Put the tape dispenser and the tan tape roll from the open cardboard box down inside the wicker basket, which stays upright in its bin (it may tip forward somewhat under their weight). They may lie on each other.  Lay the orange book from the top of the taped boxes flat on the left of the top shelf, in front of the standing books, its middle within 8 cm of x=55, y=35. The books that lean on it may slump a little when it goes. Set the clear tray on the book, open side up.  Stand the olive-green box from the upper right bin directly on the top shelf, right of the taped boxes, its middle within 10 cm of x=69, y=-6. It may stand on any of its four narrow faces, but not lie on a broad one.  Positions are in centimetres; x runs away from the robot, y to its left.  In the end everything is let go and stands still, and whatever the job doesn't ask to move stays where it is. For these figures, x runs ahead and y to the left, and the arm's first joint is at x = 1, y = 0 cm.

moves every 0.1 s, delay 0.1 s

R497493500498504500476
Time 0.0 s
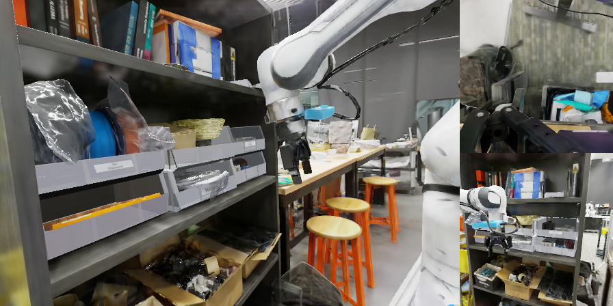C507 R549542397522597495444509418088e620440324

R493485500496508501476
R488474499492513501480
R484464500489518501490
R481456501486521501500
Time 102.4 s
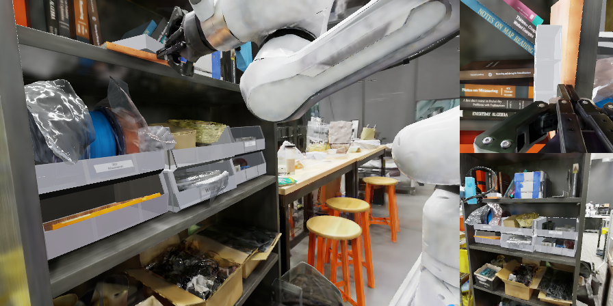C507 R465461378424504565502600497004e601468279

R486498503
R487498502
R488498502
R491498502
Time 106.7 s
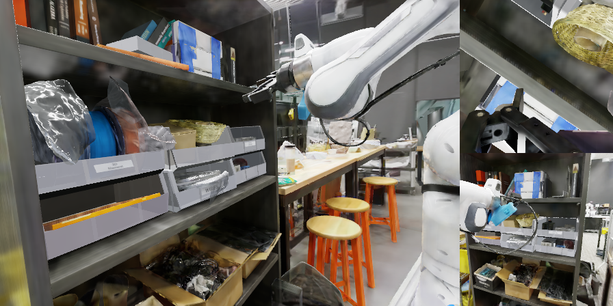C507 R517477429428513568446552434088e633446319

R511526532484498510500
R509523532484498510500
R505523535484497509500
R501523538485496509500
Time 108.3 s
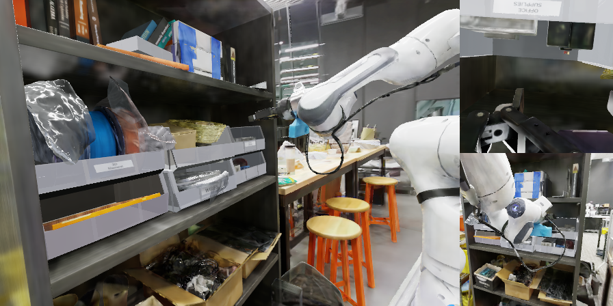C507 R523496470423520560439503421088e646454372

R485510505495494501500
R485509504496494501500
R485509504497494500500
R485509503497494500500
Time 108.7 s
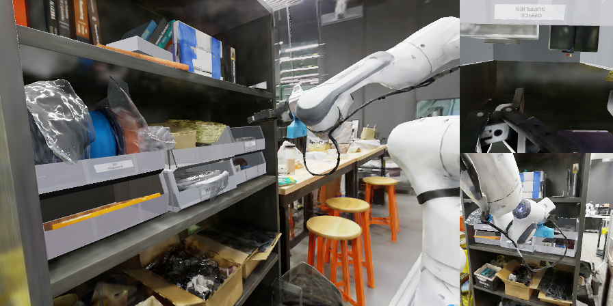C507 R522497473422520559440499420088e647456376

R485509502498495499500
R486507499499495499500
R487507497499495498500
R488506496500495498500
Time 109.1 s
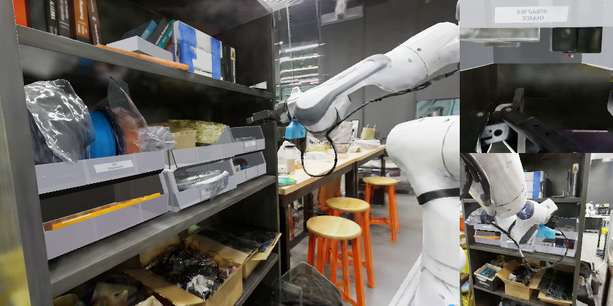C507 R521498475421520558440496420088e647458378

R488506496500495498500
R488506495500495498500
R488506495500495498500
R490505496500496498500
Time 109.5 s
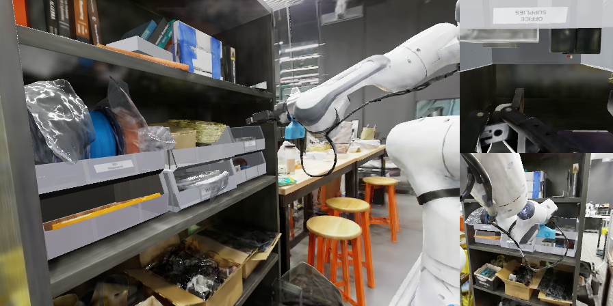C507 R520499475421521557441497419088e647458379

R494503498500497499500
R497501499
hold
hold
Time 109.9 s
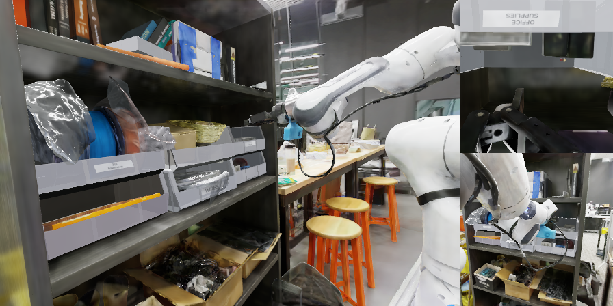C507 R518500474419522554444497417088e647459380

hold
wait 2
R493501506
R486502513501500499500
R476504523
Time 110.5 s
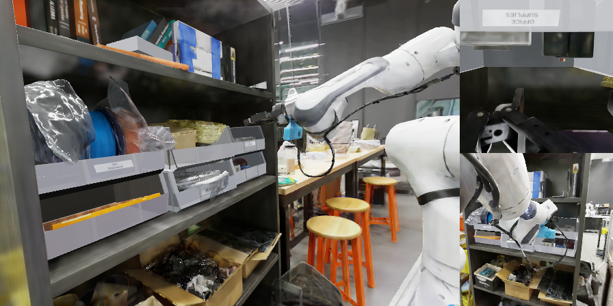C507 R518500475419522554444497417088e647459382

R468504530502500499500
R465503533
R464501534503501499500
R466499532503502499500
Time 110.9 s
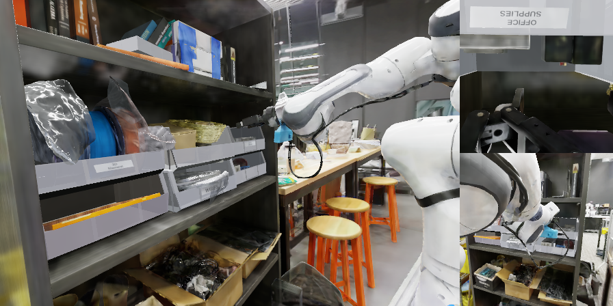C507 R509502481417522552446498416088e641461391

R468497530502503499500
R470497528502504500500
R472497527502504500500
R474497525502504500500
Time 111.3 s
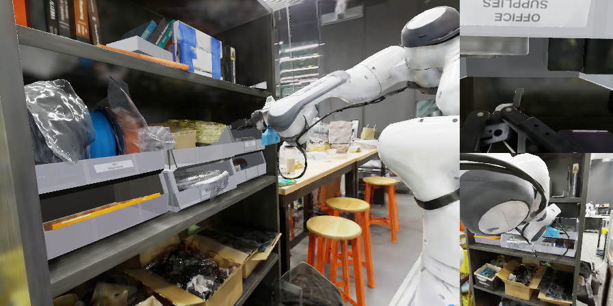C507 R498505488417522551447498415088e632464399

R475496525502504500500
R477494523502505500500
R478492521501505500500
R479491519501504499500
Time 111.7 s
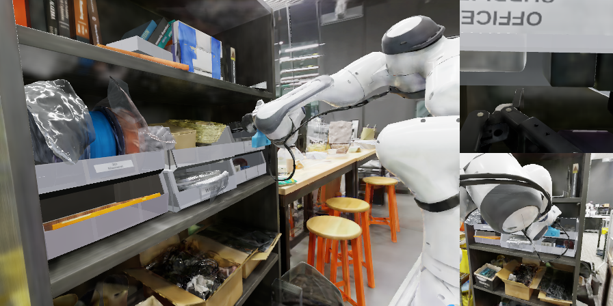C507 R490507493417523551447498415088e623465405

R480489518501504499500e472494503
R487488515501504499500
R489490514500504499500
R490493512500503498500
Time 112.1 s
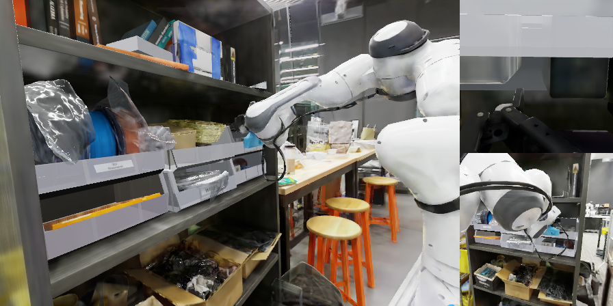C507 R484508496418523552446498416088e617466408

R494494511500503498500
R497496509500503498500
R499499508499503498500
R501501506499503498500
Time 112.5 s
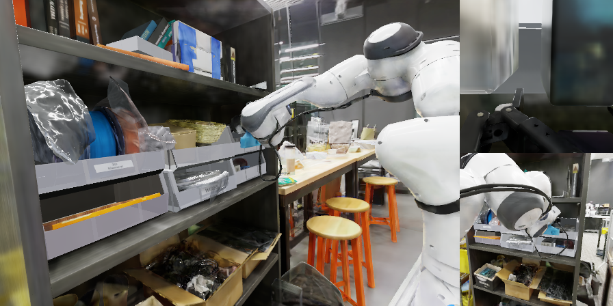C507 R481508498418524552446498416088e614467409

R501501506499503498500
R502503505499503497500
R502506505498503497500
R503508505498503497500
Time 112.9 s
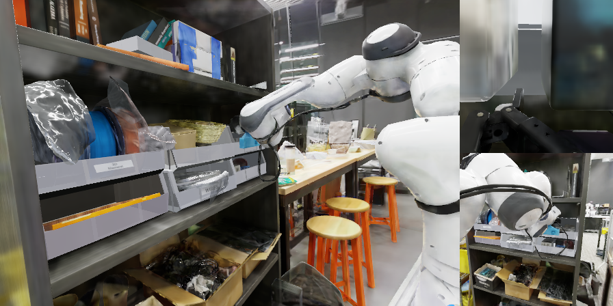C507 R480509498418525552446497416088e613467409

R503508504498503496500
R504508504498503496500
R504508503498503496500
R505508503499502496500
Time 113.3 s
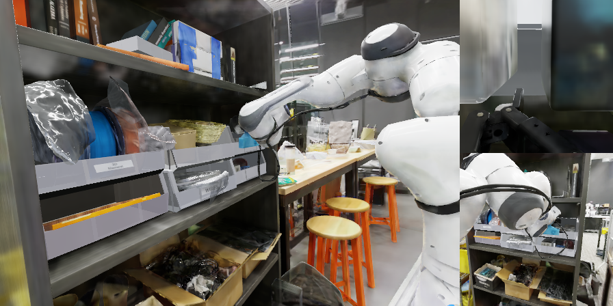C507 R480508499418525552445497416088e613467409

R505508503499502496500
R505508503499502496500
R505508503499502496500
R505508503499502496500
R505508503499502496500
R505508503499502496500
R505508503499502496500
R505508503499502496500
R505508503499502496500
R509509500499502496500
R512510498499502496500
R516510495499502496500
R520511492499502496500
R523511490499502497500
R525510488499502497500
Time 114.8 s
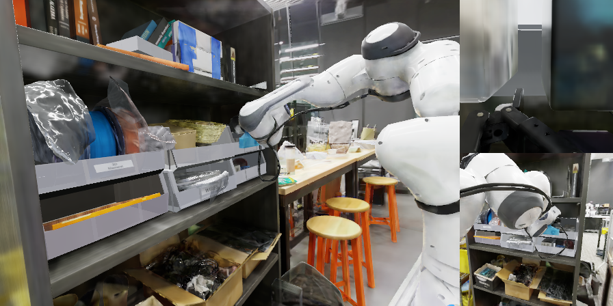C507 R480509498419525552445497416088e613466409

R526509487499502497500
R526508485499502497500
R527508484500502497500
R527508483500502497500
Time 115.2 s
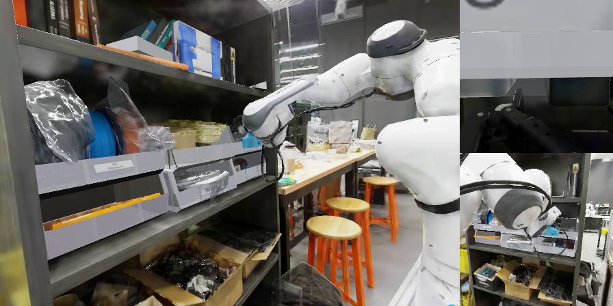C507 R484509497419526552445496417088e616466407

R527508482500502497500
R526508482500502497500
R526508481500502497500
R526508481500502497500
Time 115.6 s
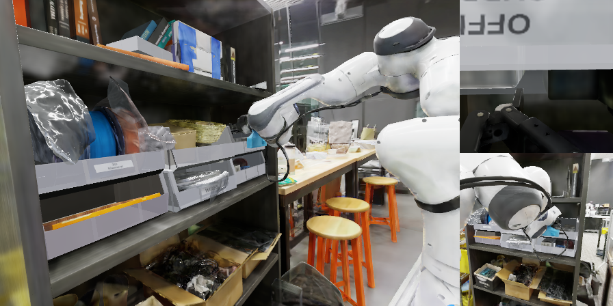C507 R488509495419526552445496417088e620465406

R526509481500502497500
R526509481500502497500
R525509481499502497500
R525509480499502497500
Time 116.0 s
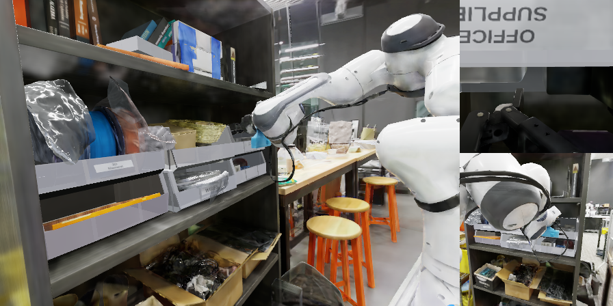C507 R492509492419525552445497416088e624464404

R525509480499502497500
R524509480499502497500
R524509480499502497500
R524509481499502497500
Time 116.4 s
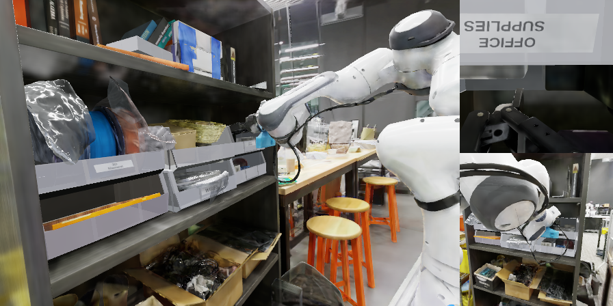C507 R496509490419526552445497416088e627463401

R521503483499502497500
R518498484499502497500
R515492485499502497472
R513487485498502496472
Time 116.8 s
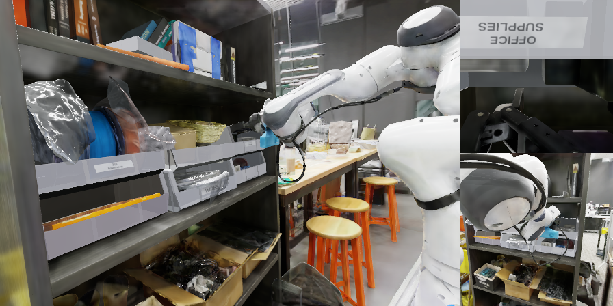C507 R499508487419525552445497416086e631462399

R511487483498500495476
R510489480497500494486e505476468
R507495478497499493500
R503501478497499493500
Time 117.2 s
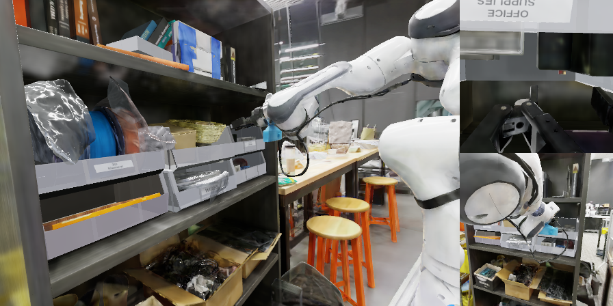C507 R501503484418528550447498415060e633459394

R501505480498499493500
R501507484498500493500
R501507487498501494500
R501506488498501494500
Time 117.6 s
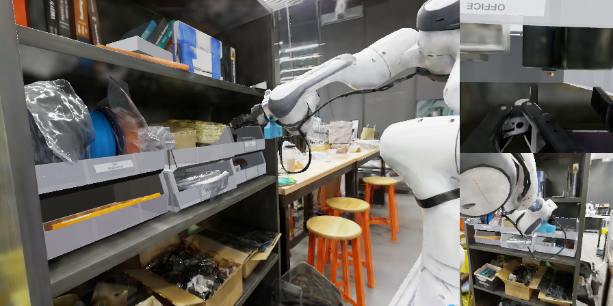C507 R499503479418532547450499413060e634457390

R501506488498501494500
R501506488498501495500
R503506490498502495500
R504506493498503496500
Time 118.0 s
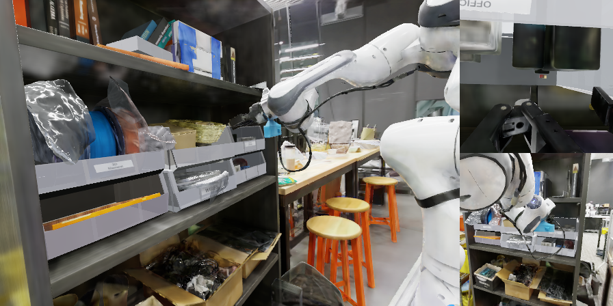C507 R498503477417535545452500412060e633455389

R505506495498503497500
R506506496498503497500
R506506496498503498500
R506506496498503498500
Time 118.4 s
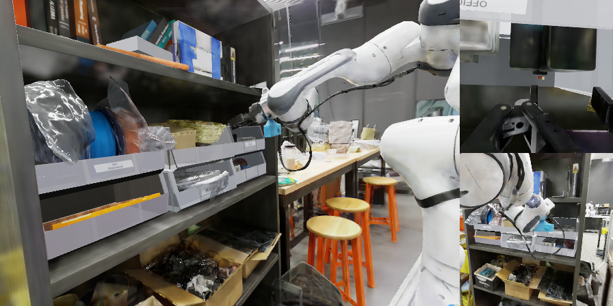C507 R498503476418536545452500412060e633454388

R505505497498503498500
R503503498499502498500
hold
hold
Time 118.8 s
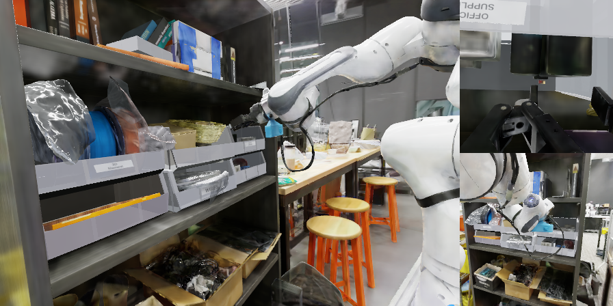C507 R499504475419538546451500413060e632453386

hold
hold
R499498500
R499498500
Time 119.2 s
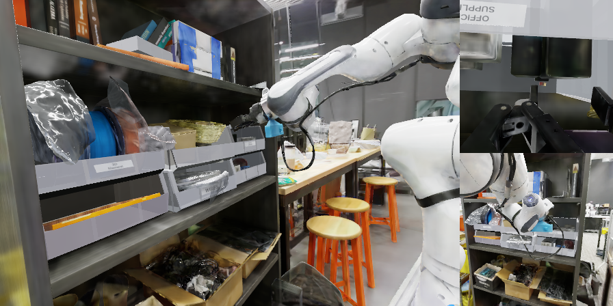C507 R499505475420539546450500413060e631451385

R498502503
R497506505
R496513506
R495519507
R493521506
R493519505502499502500
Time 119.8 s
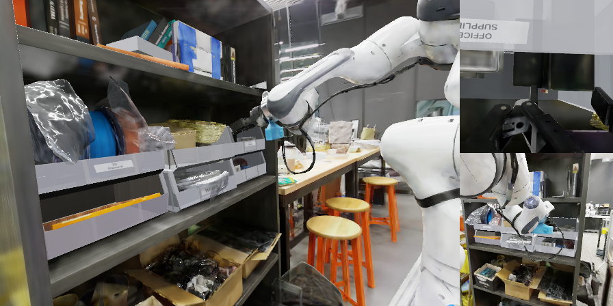C507 R500509476421540546449499414060e630452386

R493515504503499503500
R494511503503499503500
R495506502503498503500
R495503502503498502500
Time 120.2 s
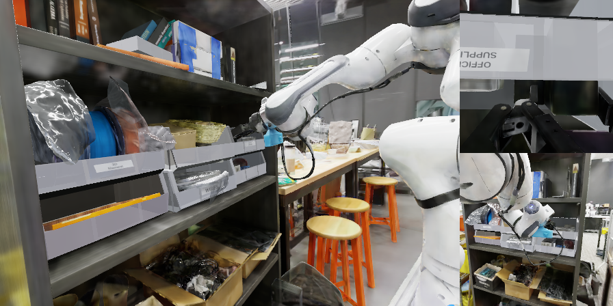C507 R499514477421541546449498414060e628453389

R496500502503498502460
R496499501504498502460
R495499501504498502460
R495499502503498502460
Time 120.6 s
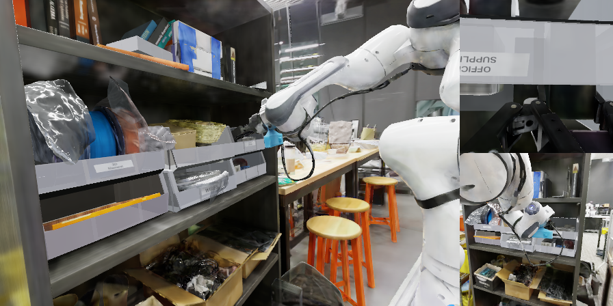C507 R499515477421540546449499414041e629454390

R496494501503498502464
R497487501502499502464
R498477501501499501464
R499468501
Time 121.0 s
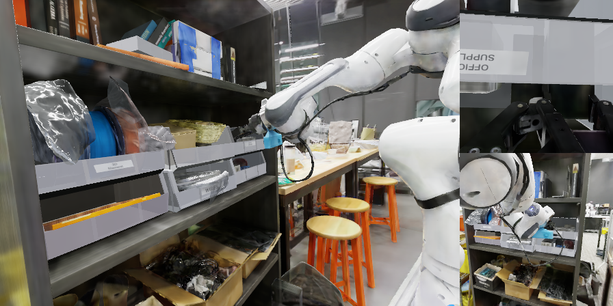C507 R498514477420538546450500414036e629455391

R501458501
R503455501
R508457499
R511460497497501498490
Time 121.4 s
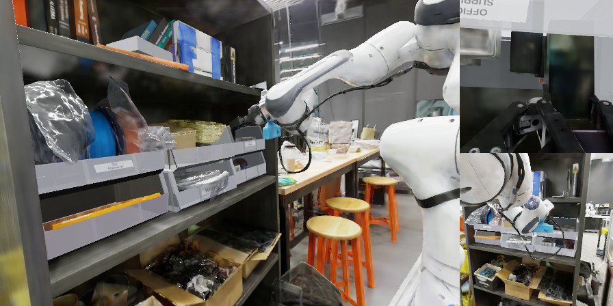C507 R498503477419535546451501413036e631454388

R514470494497501498490
R516478492497502497490
R512490493496501497490
R507498493496501497490
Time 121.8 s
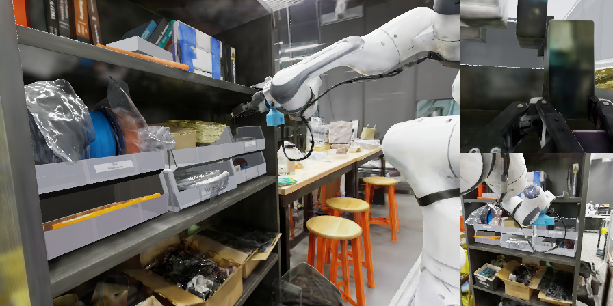C507 R501492476419534547451502413036e635452381

R503505493496501498490
R501506493496501498490
R500506493496501498490
R501505494496501498490
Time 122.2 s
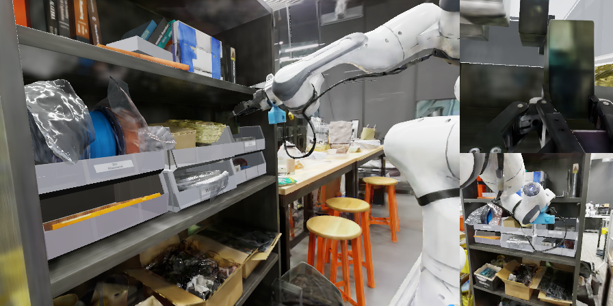C507 R502491476419535547451502413036e636451379

R501505496497501498490
R501504498498501498490
R501503500
R500502501
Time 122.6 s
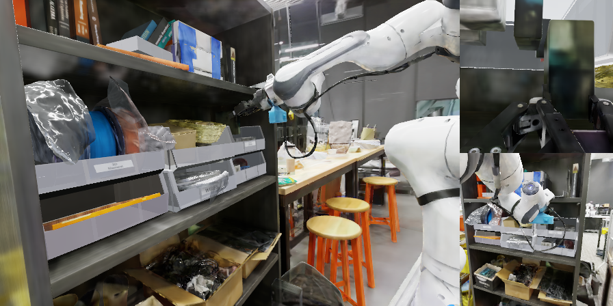C507 R503492474419537546451500413036e636450378

hold
hold
hold
R500498501
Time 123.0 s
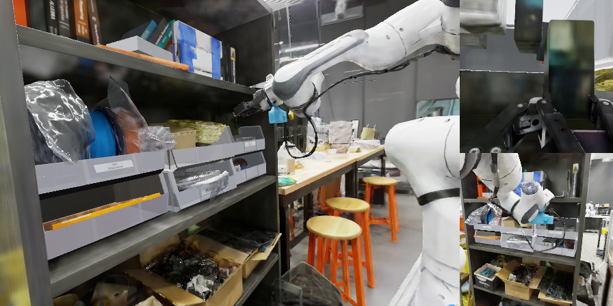C507 R503493474420538546450500413036e635449377

R500498501
R500498501
R500498501
R500498501
R500498501
R512496494500503501490
R524495486500506501490
R535495477500509500490
R541498471500511500490
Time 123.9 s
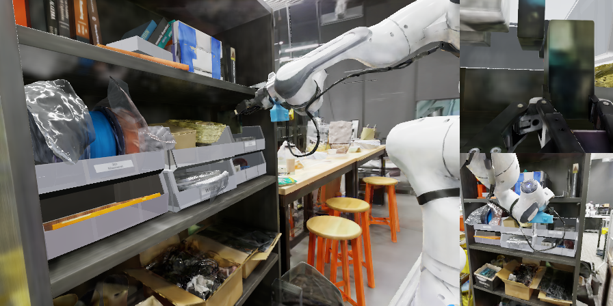C507 R506490473421537548448500415036e637448373

R543501469500512499490
R542501469501513500490
R542500468501514500490
R541498468501514501490
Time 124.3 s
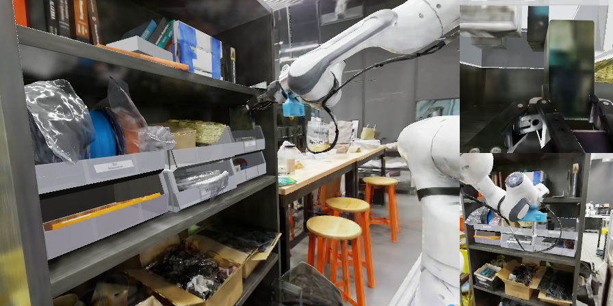C507 R518488465427538557439500421036e639445355

R541493467502513501490
R541488466502513502490
R539484466502512503490
R534471467502510502490
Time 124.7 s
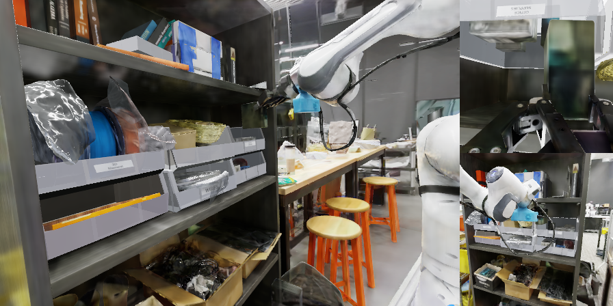C507 R528485458436538567428500430036e637444335

R530461468501508502490
R521445474501506501490
R515434479500504501490
R507428485500503501490
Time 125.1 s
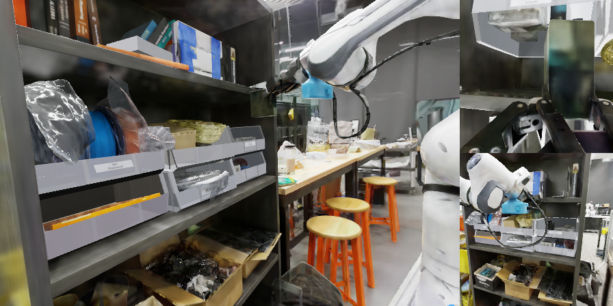C507 R535474451441536572423501437036e636448316

R503425491
R492432504499502500490
R483439516
R474455527
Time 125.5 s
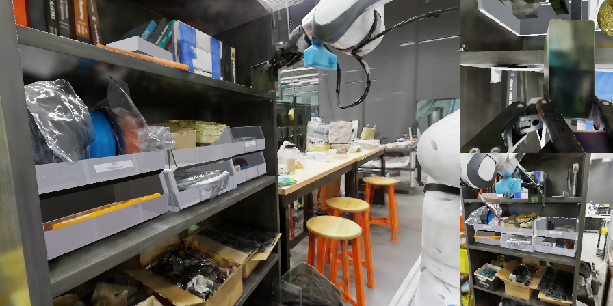C507 R535453447442535573422500438036e635451309

R468469537
R465479542498500498490
R462488545498497498490
R460491544498494499490
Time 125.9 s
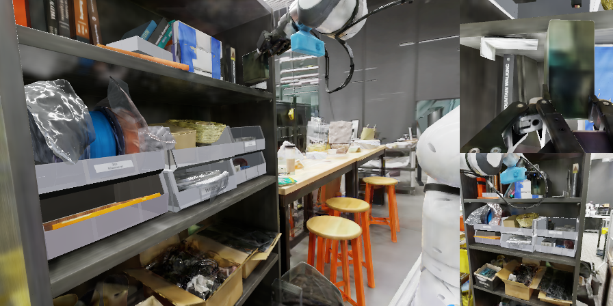C507 R528444454442536573421500438036e628445316

R459493542499491500490
R461495541500490500490
R465496538502490500490
R469496534503491500490
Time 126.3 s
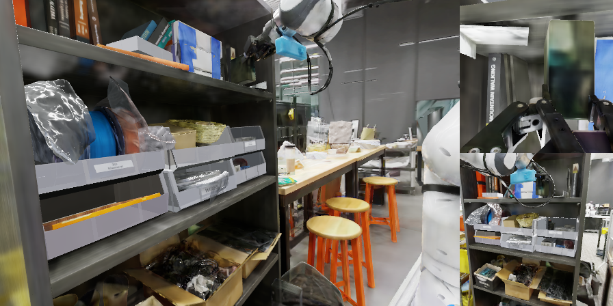C507 R517444464438539567426498433036e624439330

R474496529503493500490
R482494521503495500490
R486496518504496500490
R489498515504497500490
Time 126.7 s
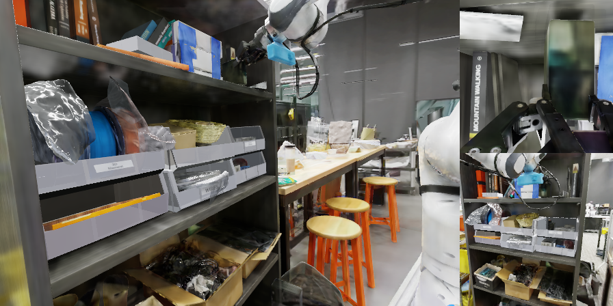C507 R510445470433540563431498428036e621437341

R491500514503497501490
R492501514503498501490
R493499513503498501490
R494500512504499500490
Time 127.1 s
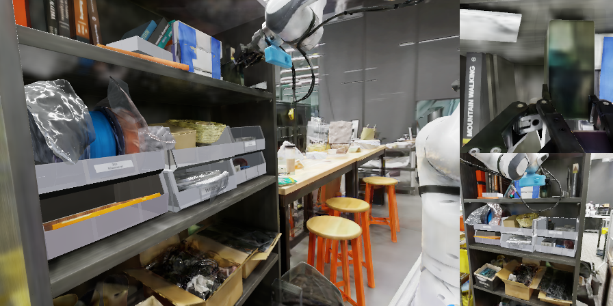C507 R508446472432540561433498426036e620437344

R495501511504499500490
R496502510504500500490
R497501509503500501490
R499500508503500501490
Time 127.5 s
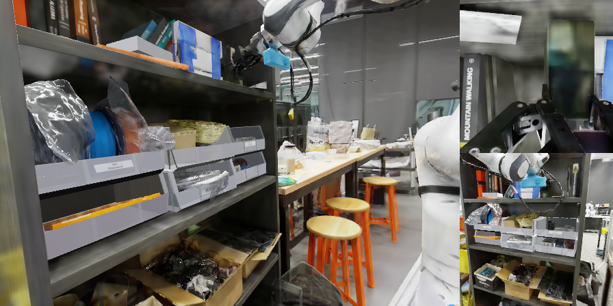C507 R506448473431540561433498426036e620437346

R499500507
R500500507503500500490
R500500507503500500490
R500500507503500500490
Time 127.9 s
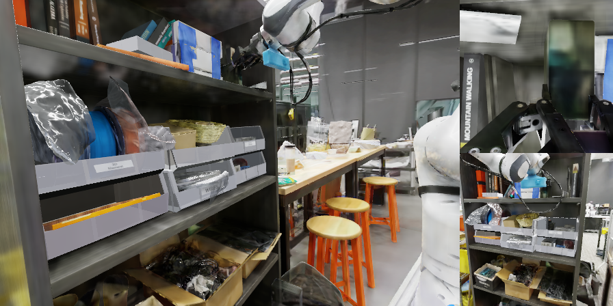C507 R506448473431539561433498426036e620437346

R499500506
R499499503
hold
hold
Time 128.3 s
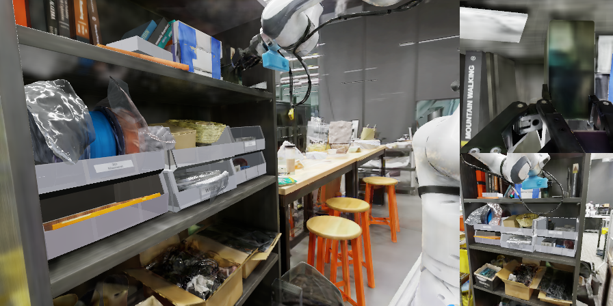C507 R506448475431538562433500426036e619437347

hold
hold
R500499500500500500520
R500499500500500500520
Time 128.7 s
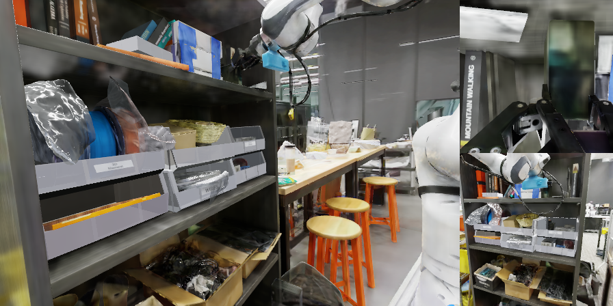C507 R506448475431538562433500426036e619437347

R500499500500500500520
R500500500500500500512
hold
hold
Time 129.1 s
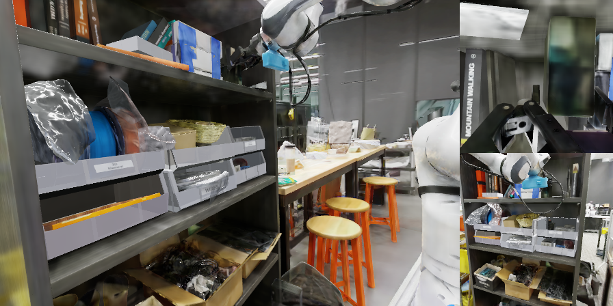C507 R506447475431537562433500426056e619437347

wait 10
R508495493
R516490486
R523485479
R527484474
R527487472
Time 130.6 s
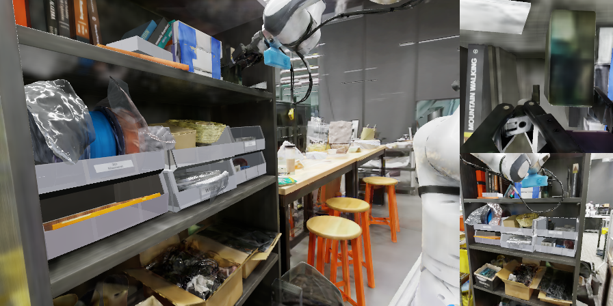C507 R508444474431536563433500426056e621437345

R525492473
R522496477
R518499480498500498500
R515501483498501498500
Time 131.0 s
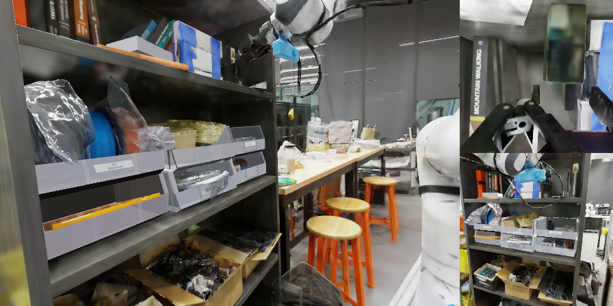C507 R514439469430535562434500425056e626439340

R514502484497501498500
R513502485497501498500
R513501486498501498500
R513501486498501498500
